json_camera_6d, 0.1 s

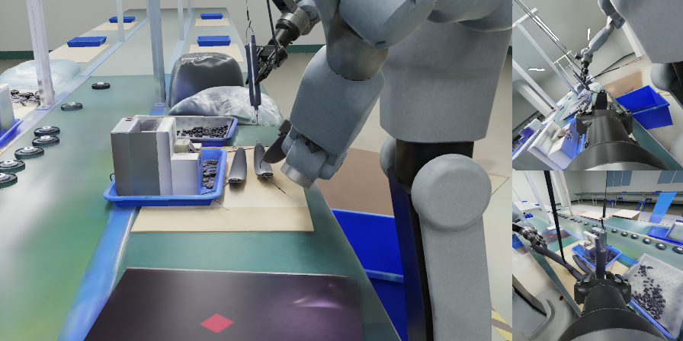R -9 -234 1533, -51 80 -32, -71 -18 68, 30. L 83 -80 1233, -4 -16 99, 82 55 12, 37. Camera 480, -1 -94 -33
{"right": {"position": [-0.009, -0.234, 1.533], "rotation": [-0.490, -0.575, -0.655, -0.707, -0.177, 0.685], "gripper": 0.030}, "left": {"position": [0.083, -0.080, 1.233], "rotation": [0.565, -0.818, -0.108, 0.824, 0.553, 0.121], "gripper": 0.037}}

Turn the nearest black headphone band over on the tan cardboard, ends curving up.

{"right": {"position": [-0.009, -0.234, 1.533], "rotation": [-0.490, -0.575, -0.655, -0.706, -0.178, 0.685], "gripper": 0.000}, "left": {"position": [0.078, -0.080, 1.252], "rotation": [0.233, -0.949, -0.211, 0.972, 0.221, 0.082], "gripper": 0.000}}
